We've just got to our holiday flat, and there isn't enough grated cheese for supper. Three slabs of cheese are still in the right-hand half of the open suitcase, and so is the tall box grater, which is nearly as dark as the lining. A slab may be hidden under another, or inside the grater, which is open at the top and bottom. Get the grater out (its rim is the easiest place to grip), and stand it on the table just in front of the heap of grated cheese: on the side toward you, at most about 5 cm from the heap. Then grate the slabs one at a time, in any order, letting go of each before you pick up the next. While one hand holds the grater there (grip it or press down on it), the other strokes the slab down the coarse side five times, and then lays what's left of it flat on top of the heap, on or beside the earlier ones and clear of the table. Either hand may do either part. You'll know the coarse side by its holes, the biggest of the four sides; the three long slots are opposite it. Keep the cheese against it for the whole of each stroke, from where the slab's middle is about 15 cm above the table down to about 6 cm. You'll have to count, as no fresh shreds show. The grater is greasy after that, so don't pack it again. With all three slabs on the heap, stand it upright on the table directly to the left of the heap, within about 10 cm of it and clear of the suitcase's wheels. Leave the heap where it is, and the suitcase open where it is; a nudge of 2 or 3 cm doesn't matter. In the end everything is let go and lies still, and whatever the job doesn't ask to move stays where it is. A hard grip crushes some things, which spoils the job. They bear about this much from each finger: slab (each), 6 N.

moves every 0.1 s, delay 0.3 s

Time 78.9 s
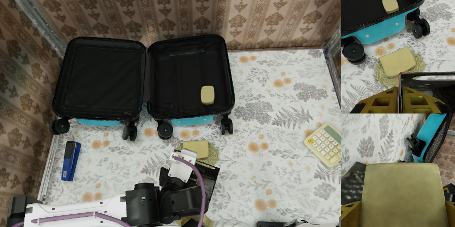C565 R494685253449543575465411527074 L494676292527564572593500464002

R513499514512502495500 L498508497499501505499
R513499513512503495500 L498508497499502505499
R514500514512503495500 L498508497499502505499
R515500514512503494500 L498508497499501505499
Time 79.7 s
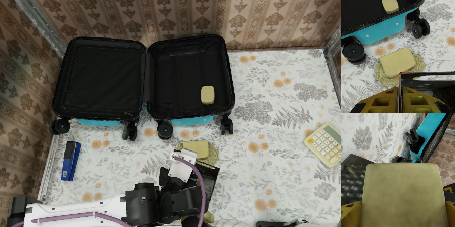C565 R495687257451539578461410520074 L494676292527564572593500464002

R504501503502501497500 L498508497499501505499
R503502501 L498508497499502505499
R501502500 L498508497499502505499
L498508497499501505499
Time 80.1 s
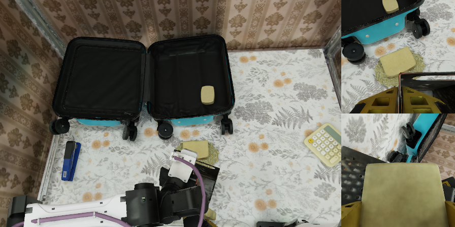C565 R497685259453535581461409517074 L494676292527564572593500464002

R499501498 L498508497499501505499
R498501498 L498508497499501505499
R498501498 L498508497499502505499
R497500498 L498508497499502505499
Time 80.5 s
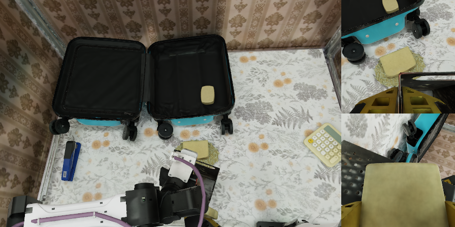C565 R498686259454535581458410515074 L494676292527564572593500464002

R497500498 L498508497499501505499
R497500498 L498508497499501505499
R497500498 L498508497499502505499
R501500505503505500500 L498508497499501505499
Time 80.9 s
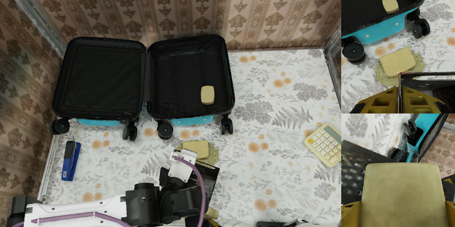C565 R498686259454535582459410516074 L494676292527564572593500464002

R505499512506511499500 L498508497499501505499
R503499515505509500500 L498508497499501505499
R502497516503505502500 L498508497499501505499
R502504512501503505500 L498508497499502505499
